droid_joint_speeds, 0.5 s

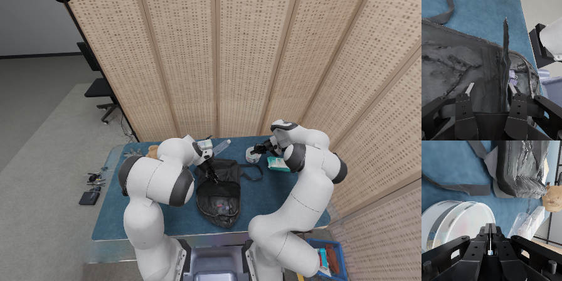R joints -34 42 20 -100 38 114 91, 604 -272 91, -3 77 -63, -3 63 77, 1. L joints -61 13 44 -136 -55 115 62, 373 -1 137, -38 -54 -75, -91 5 42, 44. Camera -114 -11 1091, 64 3 -77, 1 -100 -3

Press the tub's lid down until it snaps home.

[-0.03, -0.03, -0.02, 0.10, -0.04, -0.13, 0.05, 1.00, 0.00, 0.00, 0.00, 0.00, 0.00, 0.00, 0.00, 0.49]
